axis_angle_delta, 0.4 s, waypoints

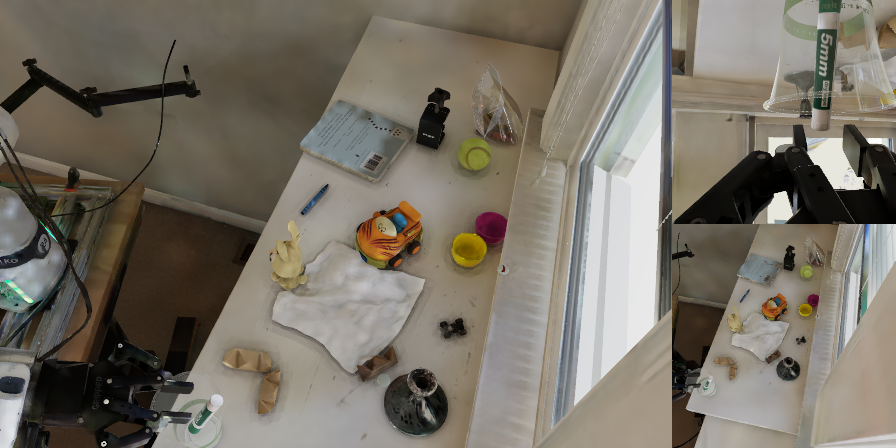R 454 -364 136, 89 12 -44, -13 99 0, 33. Camera 656 -590 822, -3 60 -80, 100 5 0

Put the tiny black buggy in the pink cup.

position: 10.3 5.1 5.4; rotation: -0.18 0.98 0.13 17.8; gripper: 3.3
